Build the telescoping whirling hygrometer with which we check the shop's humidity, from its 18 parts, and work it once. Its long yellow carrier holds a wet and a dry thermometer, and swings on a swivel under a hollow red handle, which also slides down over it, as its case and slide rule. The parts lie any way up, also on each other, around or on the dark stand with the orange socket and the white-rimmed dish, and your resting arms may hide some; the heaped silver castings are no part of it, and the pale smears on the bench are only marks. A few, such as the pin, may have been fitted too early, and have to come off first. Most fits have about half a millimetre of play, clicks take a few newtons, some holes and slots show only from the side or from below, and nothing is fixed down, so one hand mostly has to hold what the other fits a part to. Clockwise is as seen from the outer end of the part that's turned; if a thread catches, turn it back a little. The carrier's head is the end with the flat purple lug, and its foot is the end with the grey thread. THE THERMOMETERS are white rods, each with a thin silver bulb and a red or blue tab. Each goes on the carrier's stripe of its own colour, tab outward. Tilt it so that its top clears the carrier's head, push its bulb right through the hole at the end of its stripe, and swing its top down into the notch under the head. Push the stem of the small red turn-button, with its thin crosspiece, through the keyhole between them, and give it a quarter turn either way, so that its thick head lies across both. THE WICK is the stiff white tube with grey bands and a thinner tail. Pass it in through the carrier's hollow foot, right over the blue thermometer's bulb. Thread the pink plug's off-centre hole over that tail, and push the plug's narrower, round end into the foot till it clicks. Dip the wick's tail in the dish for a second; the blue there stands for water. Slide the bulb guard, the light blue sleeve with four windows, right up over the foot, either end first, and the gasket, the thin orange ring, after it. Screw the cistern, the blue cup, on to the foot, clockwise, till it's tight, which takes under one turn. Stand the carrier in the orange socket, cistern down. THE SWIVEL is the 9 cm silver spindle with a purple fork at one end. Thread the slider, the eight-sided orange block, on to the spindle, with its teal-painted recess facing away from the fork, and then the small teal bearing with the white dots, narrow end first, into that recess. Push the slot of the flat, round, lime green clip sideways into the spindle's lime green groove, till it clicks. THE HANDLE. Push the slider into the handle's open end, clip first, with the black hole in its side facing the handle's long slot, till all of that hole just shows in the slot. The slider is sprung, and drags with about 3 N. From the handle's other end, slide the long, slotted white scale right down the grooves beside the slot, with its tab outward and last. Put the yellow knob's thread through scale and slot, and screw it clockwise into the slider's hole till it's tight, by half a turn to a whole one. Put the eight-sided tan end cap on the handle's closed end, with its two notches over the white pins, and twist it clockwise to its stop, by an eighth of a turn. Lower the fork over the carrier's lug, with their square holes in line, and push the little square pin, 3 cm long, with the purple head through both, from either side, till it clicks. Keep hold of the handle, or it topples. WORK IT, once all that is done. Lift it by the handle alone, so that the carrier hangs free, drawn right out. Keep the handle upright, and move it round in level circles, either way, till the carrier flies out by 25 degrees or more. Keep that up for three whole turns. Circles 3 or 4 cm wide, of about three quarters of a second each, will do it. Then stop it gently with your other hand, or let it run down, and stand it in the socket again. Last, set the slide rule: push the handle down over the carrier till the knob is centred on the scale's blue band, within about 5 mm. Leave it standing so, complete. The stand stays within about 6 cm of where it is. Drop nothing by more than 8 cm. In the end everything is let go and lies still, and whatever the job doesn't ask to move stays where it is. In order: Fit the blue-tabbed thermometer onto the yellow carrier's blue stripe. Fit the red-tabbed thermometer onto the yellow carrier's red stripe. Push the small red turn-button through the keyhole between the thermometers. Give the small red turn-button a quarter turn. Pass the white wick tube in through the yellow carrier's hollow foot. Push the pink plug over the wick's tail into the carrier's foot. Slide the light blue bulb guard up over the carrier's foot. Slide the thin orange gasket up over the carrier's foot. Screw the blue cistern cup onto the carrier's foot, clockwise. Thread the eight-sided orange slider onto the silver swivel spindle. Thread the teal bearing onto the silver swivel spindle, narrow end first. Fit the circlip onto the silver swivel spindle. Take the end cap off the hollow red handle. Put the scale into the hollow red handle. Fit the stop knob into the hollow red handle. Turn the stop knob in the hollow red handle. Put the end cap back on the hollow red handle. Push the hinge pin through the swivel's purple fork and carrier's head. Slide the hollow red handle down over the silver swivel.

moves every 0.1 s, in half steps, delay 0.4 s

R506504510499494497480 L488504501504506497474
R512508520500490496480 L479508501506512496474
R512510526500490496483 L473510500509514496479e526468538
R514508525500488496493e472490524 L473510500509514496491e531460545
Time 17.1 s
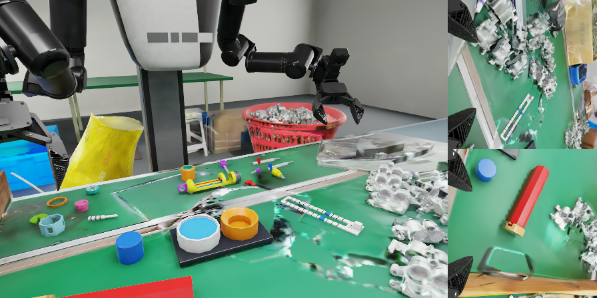C520 R422558340535584458423500436093e391517443 L589558445502558418400498496092e511503533

R511508523500490496500e464488518 L471512503508514497500
R505508521499490497500 L475510501506514496500
R511510523499488497500 L475510501507514495500e525472526
R512510526499488497500 L473510500509516496500e530468529
R513512527500488496500e469486518 L469512504509516496500
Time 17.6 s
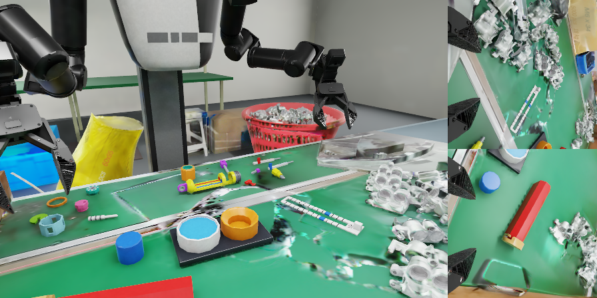C520 R426560345543581461430503428073e388515448 L584560445496563422400501506067e515498539

R509510522500492496500e463484511 L475510501506512496500
R504508520499490497479 L475510501506512496474
R511508523499488497479 L475510501509514496474e526478515
R512512526502488496484 L471510499509516496480e528476516
R513512527500488496494e470484510 L470510501509516496493
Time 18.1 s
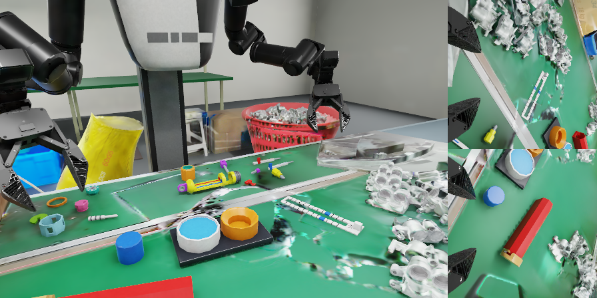C520 R430562351550579465438504422073e383513453 L578563446490568427402504518067e519493543

R508510520499490497500e468482506 L477510502506512496500
R504510522501490498500 L477508502506512496500
R511510523500488496500 L475510501506514496500
R512512526500488496500 L471510499509516496500
R511512528502488496500e471482503 L470510501509514496500
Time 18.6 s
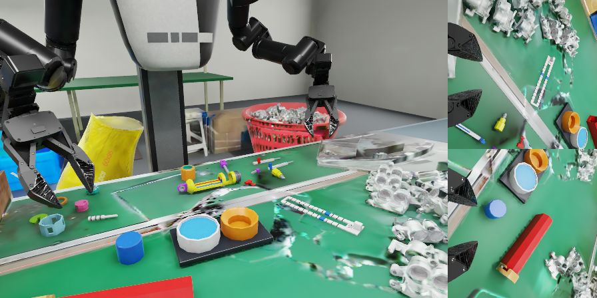C520 R434564356556577470447506415053e377510456 L572565446484573434405506530042e523489546

R509510522501490498500e470482498 L475508501506512496500
R507512521499490497479 L476510504506512496479
R514512525500488496479 L474510503508514497479
R512514529502488496484 L470510501508516497485
R515512528500486496494 L470510501509516496494
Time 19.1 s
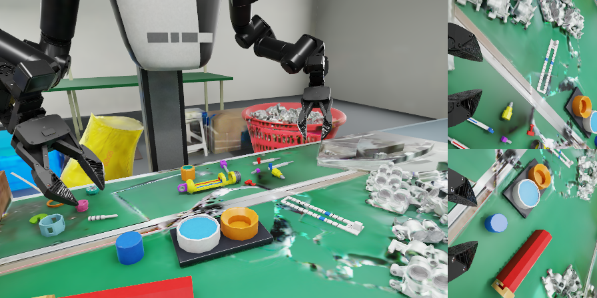C520 R437565362562574476456507410053e373507458 L566568446480578441409508541042e526487547

R511510523499488497500e479488496 L475508501506512496500
R509510522501490498500e478486495 L475508501506512496500
R512510524500488496500 L474512503509514496500
R515512528500488496500 L470510501508514497500
R512514529502488496500 L470510501508514497500
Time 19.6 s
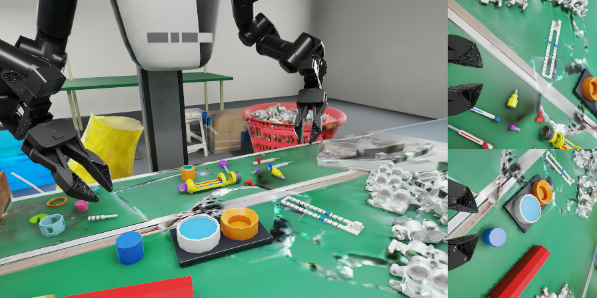C520 R441568367568571482467508406032e370505459 L560570447477583449415508552021e530485547

R511510523502488496500 L475508501506512496500
R510510521499490497492 L475508501506514496500
R512510524499488497492 L474510503508514497500
R515512528500488496494 L470510501509514496500
R513512527500488496500 L471508499507516495500
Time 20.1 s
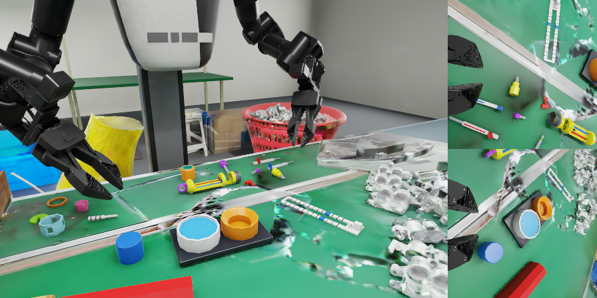C520 R444570373572569489477508403032e367503458 L555572447475587457421508561021e534484546

R511512523502490496500 L474506498505514498500
R512510521502488496500 L478508500506512496500
R513510522500486496500 L475510501507514495500
R514510525500488496500 L469508500508516497500
R514510525500488496500 L471508499508514497500
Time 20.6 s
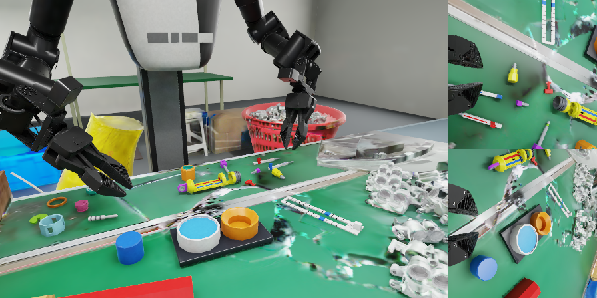C520 R448572379575566496487508401025e366502457 L549575448473590466429506571021e539484545

R513508522499490497500 L477508497506512496500
R512510520499490497500 L473508500506512496500
R513510522500488496500 L473508500506514496500
R512512524500486496500 L471508499508516497500
R514510525500486496500 L473510500509516496500
